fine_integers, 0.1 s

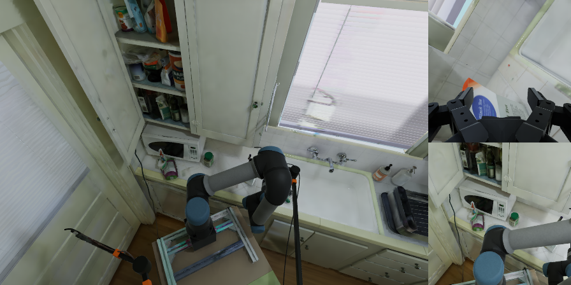R 151 -571 206, 68 -61 -41, -63 -20 -75, 75. Camera -411 96 1433, 60 -27 -75, -41 -91 0
15064,-57137,20607,-16840,18974,-16299,7467

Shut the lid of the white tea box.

15475,-56896,20443,-16902,19024,-16218,5689
